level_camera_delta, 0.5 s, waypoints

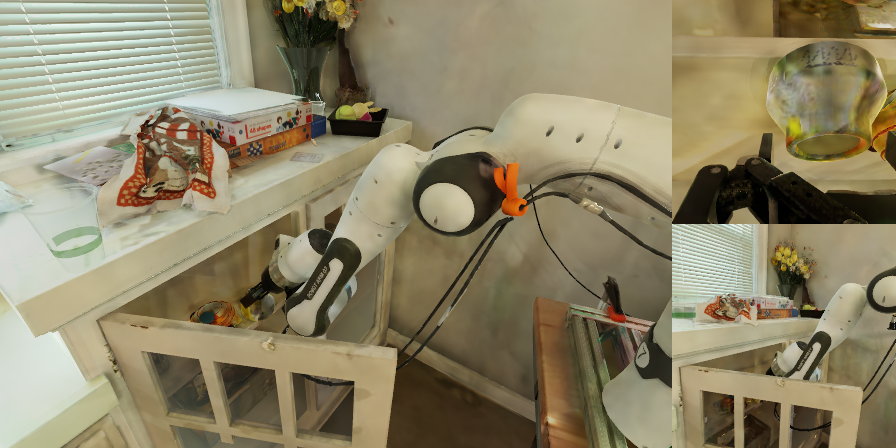R -215 662 747, -56 74 37, -56 0 -83, 82. Camera 720, 0 51 86, 100 0 0

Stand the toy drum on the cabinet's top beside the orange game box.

R498502501500501499501
